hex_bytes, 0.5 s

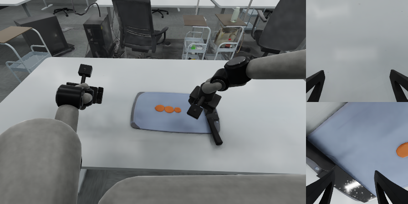R 200 479 420, 3 99 10, -80 -4 59, 55. L -281 446 491, -16 63 76, 97 23 2, 89. Base. Camera 548, 0 72 70, 100 0 0

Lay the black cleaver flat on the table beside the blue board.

7E66587D27A078E38761980080080080080080001C800800800
